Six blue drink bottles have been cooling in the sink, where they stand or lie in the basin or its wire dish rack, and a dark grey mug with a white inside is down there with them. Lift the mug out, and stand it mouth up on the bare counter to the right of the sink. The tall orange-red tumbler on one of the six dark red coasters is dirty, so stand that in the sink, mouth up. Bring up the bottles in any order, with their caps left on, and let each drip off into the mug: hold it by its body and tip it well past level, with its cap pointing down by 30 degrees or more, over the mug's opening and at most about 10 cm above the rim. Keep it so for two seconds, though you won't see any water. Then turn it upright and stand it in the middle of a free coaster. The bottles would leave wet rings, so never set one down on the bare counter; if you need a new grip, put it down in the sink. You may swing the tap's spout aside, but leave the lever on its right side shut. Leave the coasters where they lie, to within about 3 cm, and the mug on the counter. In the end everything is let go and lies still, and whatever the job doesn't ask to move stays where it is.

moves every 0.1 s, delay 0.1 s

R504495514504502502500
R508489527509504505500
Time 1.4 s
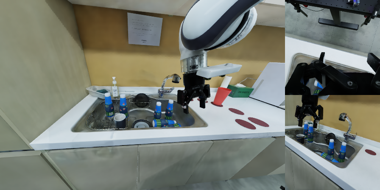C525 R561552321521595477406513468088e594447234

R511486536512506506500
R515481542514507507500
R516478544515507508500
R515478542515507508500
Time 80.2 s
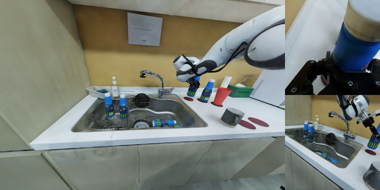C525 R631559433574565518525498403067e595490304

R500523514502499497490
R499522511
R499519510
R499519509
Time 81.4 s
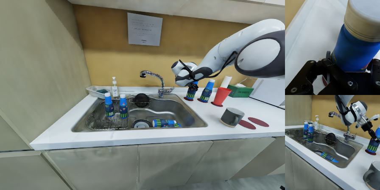C525 R631566434576562519526498403067e594495306

R499514508
R499513507
R500510506
R500505504
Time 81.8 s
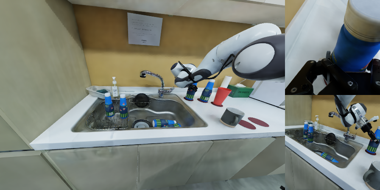C525 R631569436576562520526499404067e594497307

R500500502
hold
hold
hold
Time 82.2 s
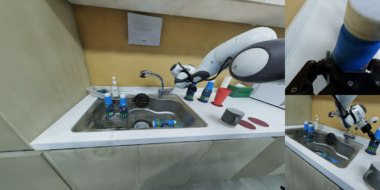C525 R631570437576561521526500404067e593499308

R500500498
R500500498
R500500498
R500500498
R500500498
R500500498
R500500498
R500500498
R500500498
R500500498
R500500498
R500500498
R500500498
R500503498
R500506498
R500508498
R500511498
R500514498
R500500500
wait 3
R500500500500500500521
R500500500500500500521
R500500500500500500521
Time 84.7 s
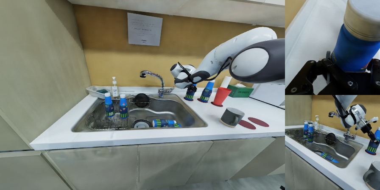C525 R631570437576561521526499404070e593499308

R500500500500500500513
R484490493500500502500
R468480487499500503500
R457477478499500506500
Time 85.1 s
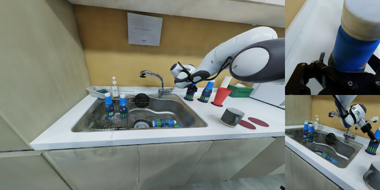C525 R630569437576562521526500404088e593497307

R452479470498501509500
R457484466497501510500
R462492462497502511500
R465498459496502513500
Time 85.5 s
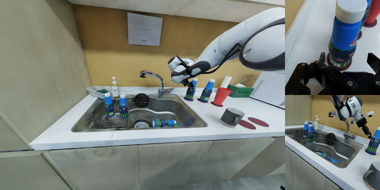C525 R615562431569570520527502404088e591488302

R468503460496503513500
R467507460496503514492
R466510462497503515492
R468512465497502514495
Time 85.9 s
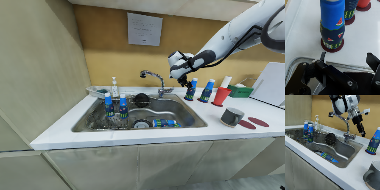C525 R606563422560579516525501403082e591481298

R467516468498501514500
R466520470498501514500
R468521472498501513500
R467523474498502513500
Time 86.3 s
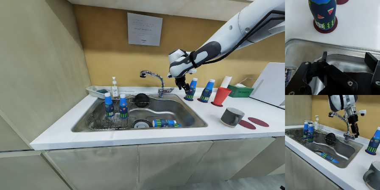C525 R595567414548587512524500403079e592476294

R467525476498502513500
R468525479498501512500
R468527480499501512500
R468528481499501512500
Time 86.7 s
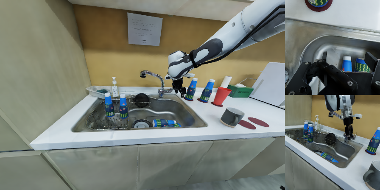C525 R585574407537593508523500403079e593474292

R470527482499502511500
R470528482498502511500
R469529483498502511500
R469530484499502510500
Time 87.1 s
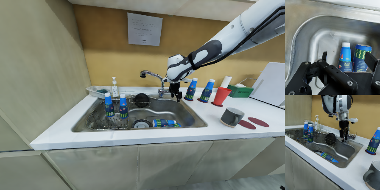C525 R575582401526596505523499403079e594474292

R468533485499502510500
R467535486499502510500
R468535488499502510500
R467536488499502510500
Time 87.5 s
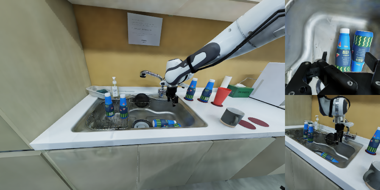C525 R564591395516599503522499402079e594474293

R467537489499502510500
R468535490499502509500
R468536489499502509500
R468535490499502509500
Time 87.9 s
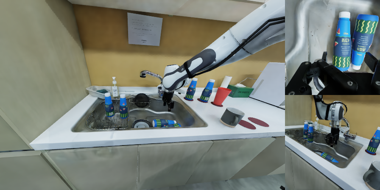C525 R555600391507600501521499402079e593477295

R469534491499502508500
R477526494499502506500
R480523496499502505500
R482520497500502505500
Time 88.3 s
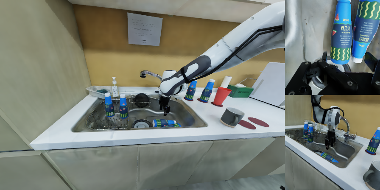C525 R548607387502600499521499402079e593479297

R483518498500502505500
R485517498500501504500
R487516498500501504500
R488514499500501503500
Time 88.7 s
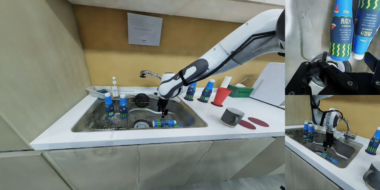C525 R544611386498600499520499402079e593481298

R489513499500502503500
R489513499500502503500
R489513499500502503500
R491511500500501503500
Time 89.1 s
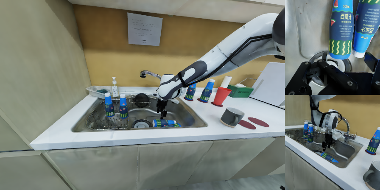C525 R542613385496600498520499402079e592482299

R493509501
R495507502
R496506502
R496506502
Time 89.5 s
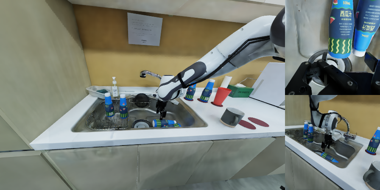C525 R541614384495600498520499402079e592483300

R497506502
R498505502
R499503502
R499500502
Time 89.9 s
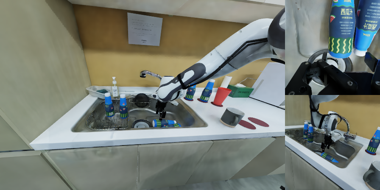C525 R540616384494600498519499402079e593484300

R499499503
R500498503
R500499502
hold
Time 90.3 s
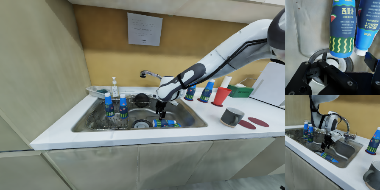C525 R540616385493600499519500402079e593484300

hold
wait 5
R501513501500502498500
R501525502500505498500
R502539504500505498500
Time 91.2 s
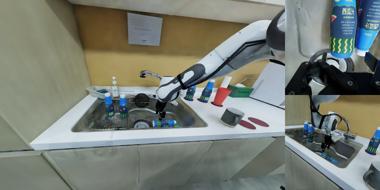C525 R540617385494600498518500402079e593485301

R504549506500505499500
R504550508501504499500
R509542511502502500500
R513532514
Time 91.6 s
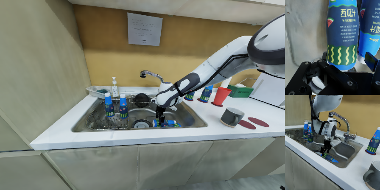C525 R542631384495600496513497401079e592493305

R518522516
R521515517
R522512516
R522510515
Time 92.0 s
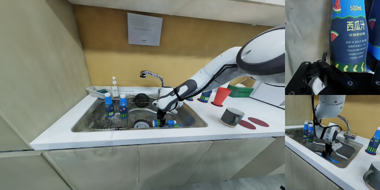C525 R547637387496600497511497401079e592498307

R520509513502498501500
R516508511502497501500
R513507509502497501500
R512506508502497501500
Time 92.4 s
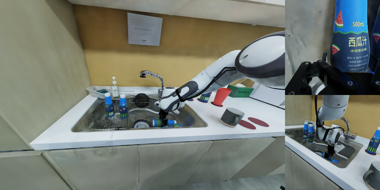C525 R551639389496600497510497401079e594500308

R512506507502497501500
R512505507503497500500
R513506507503497500500
R510505506503497501500
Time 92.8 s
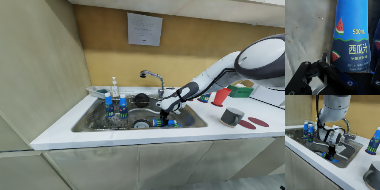C525 R553640390496600497510497401079e595501309

R508504506502497501500
R506502505502497501500
R504501505502497501500
R503501504502497501500
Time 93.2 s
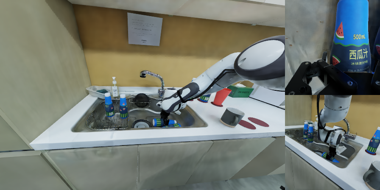C525 R555641391496600497510498401079e596501309

R503501504502497501500
R503501503502497501500
R503501502
R502502500
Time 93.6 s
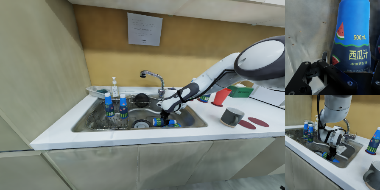C525 R555641392496600499513499401079e596501309

R501501498
R499500498
R499500497
R499499497
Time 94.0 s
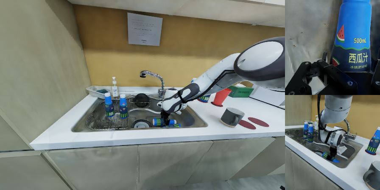C525 R556641392496600500514500401079e596502309

R499499497
R499499498
R499499498
R499499498
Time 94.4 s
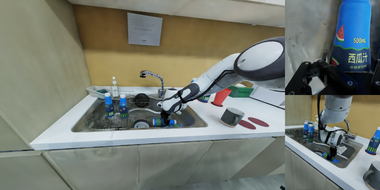C525 R556641392495600499513500401079e596502309

R499498499
R499498499
R499498499
R499498499
R499498499
R499498499
R499498499
R500498500
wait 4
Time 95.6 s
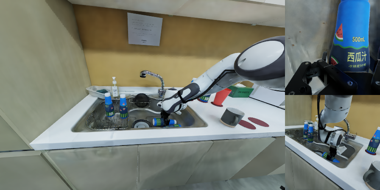C525 R556641392495600499513500401079e596501309

hold
hold
R500500500500501500460
R500500500500501500460
R500500500500500500460
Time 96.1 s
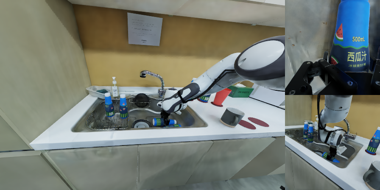C525 R556641392495600499513500401073e596501309

R501500500500500500460
R501501500500500500460
R501501500500500500460
R501481499499502499490
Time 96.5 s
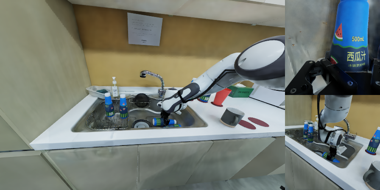C525 R555641392495600499513500401070e596500308

R501461498498503499490
R502448497497505499490
R503441495496506499490
R505435491495509499490
R508433489494511499490
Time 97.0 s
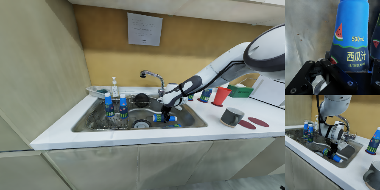C525 R555626392495600497509498400070e597492305

R512431486493514499490
R514429486493515500490
R518430485492516502490
R520431485492517503490
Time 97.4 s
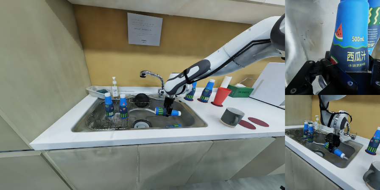C525 R558607390494599492497492400070e599481299

R526434484492517505490
R529435484492518507490
R534438484492517509490
R536440485492517511490
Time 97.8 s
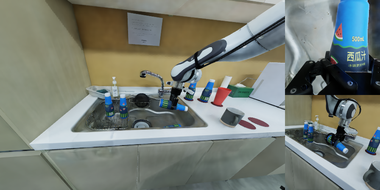C525 R566588387485598486482483403070e604472291

R539443485492516513490
R540445486492515514490
R543447486493514516490
R545448487494514517490
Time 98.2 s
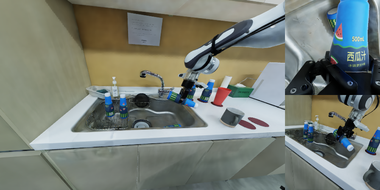C525 R577574384471594482469473409070e609467285

R546449488494513518490
R547450489495513519490
R548452490495513520490
R550453492496513521490
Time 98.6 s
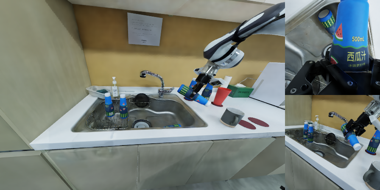C525 R591561380452586482462461416070e616463278

R549458494497512521490
R547463496498511520490
R541469498499509517490
R539473499500508517490
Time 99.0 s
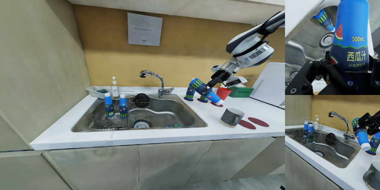C525 R607549376432573488459449424070e624462274

R538476500500508517490
R540478500500508518490
R544481500501508519490
R545483500502508520490
